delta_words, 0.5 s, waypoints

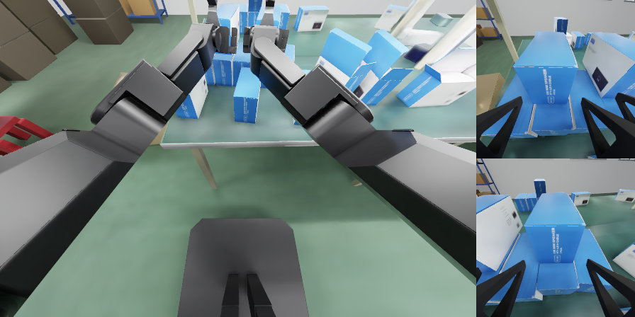R 101 216 622, 17 35 92, 98 0 -18, 99. L -64 218 644, 18 34 92, 98 0 -19, 99. Base. Camera 382, 0 87 50, 100 0 0

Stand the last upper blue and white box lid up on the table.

R right 6 away 40 tipaway 0 open 1 L right 9 away 42 tipaway 0 open 1
